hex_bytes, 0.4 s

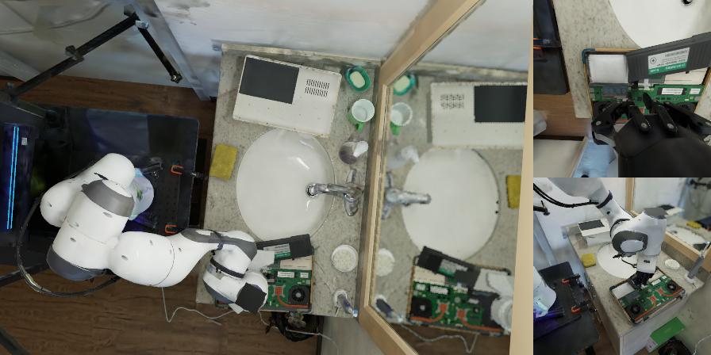R -41 1440 -249, 0 100 0, 100 0 -5, 31. Camera 1512, 0 100 5, 100 0 0

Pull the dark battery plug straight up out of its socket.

80C80C886800800800A49
